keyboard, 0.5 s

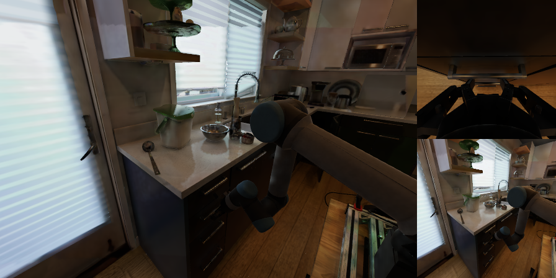R 56 677 655, -40 84 36, 68 1 74, 64. Camera 432, 1 37 93, 100 -2 0

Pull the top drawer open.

> d20 r35 s27 k6 e12 j9
